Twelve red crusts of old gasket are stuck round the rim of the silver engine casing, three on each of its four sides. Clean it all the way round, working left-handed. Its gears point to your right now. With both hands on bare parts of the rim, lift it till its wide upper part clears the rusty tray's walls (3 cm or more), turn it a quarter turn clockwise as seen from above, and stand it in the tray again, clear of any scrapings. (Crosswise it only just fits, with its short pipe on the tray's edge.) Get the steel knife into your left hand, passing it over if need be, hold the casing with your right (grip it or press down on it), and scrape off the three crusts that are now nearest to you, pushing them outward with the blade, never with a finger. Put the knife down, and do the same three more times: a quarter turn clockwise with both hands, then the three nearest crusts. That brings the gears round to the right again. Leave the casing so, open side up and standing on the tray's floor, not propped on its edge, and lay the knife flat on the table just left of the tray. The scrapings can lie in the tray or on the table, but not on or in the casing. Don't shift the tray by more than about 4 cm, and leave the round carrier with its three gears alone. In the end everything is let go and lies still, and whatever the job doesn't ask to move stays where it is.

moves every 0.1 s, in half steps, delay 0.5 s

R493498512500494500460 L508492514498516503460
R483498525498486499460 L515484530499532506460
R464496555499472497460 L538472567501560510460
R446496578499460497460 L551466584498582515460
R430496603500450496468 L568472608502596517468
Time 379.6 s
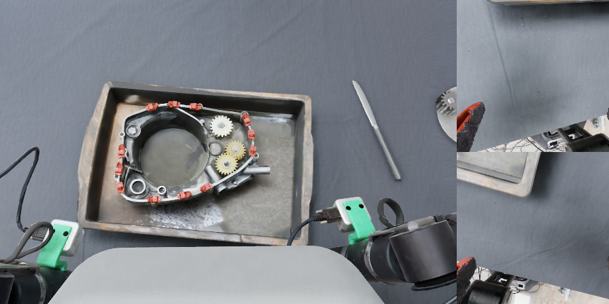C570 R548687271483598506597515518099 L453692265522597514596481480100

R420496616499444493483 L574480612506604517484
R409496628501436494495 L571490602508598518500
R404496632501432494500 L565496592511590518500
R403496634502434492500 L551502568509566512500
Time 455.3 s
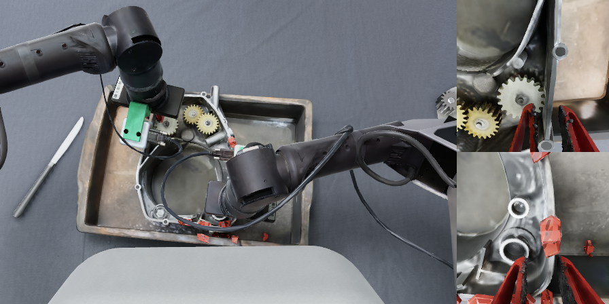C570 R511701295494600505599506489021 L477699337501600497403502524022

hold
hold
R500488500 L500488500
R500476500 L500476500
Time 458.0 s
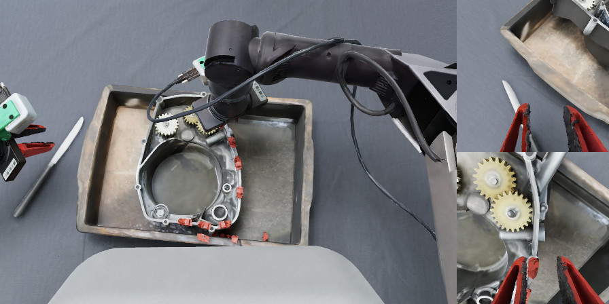C570 R508690331502600504588496547021 L431690322553570547567500426030

L509558484
L504524500
L502508501
L504502500
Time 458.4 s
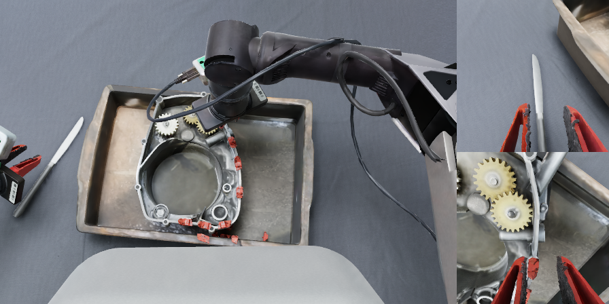C570 R508690331502600504588496547021 L424705318538562569588500452030

L504500500
hold
hold
hold
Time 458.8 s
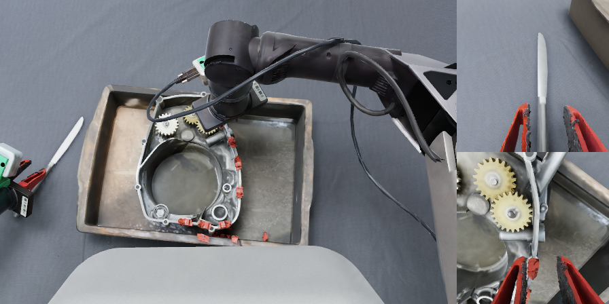C570 R508690331502600504588496547021 L424710318537562569588500453030

hold
hold
hold
R497504501 L499506502
R497510501500498500500 L497510501501498498500
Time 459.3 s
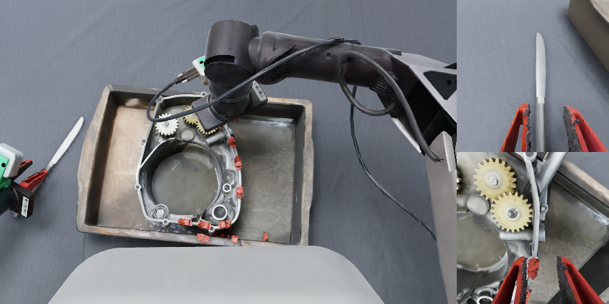C570 R508690331502600504588496547021 L424710318538562569588500452030

R496522502 L497522501
R495530504500496500500 L497532501
R496534502 L500538500
R498534499 L503538499
R498530499 L504534498
R500528500 L503530499
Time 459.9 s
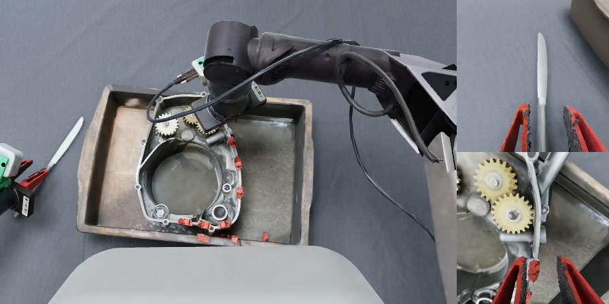C570 R507691331502600504588496548021 L424712318538561570588499453030

R500516500 L503520499
R500508500 L501512498
R500502500500500500478 L501506498499498502470
R501500503502500501478 L500506496499498502470
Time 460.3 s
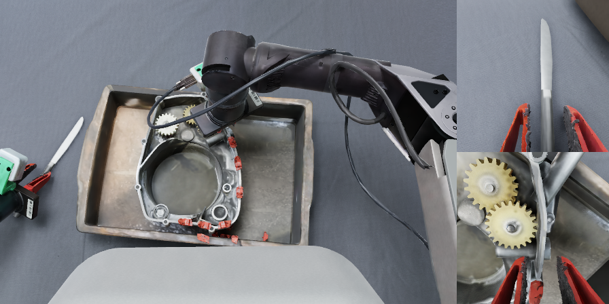C570 R507698332502600504587496549021 L423720318537561570588499453030

R500500500500500500490 L504506493498500499484
L504506493498500499490
L503506495498500499490
L503506495498500499490
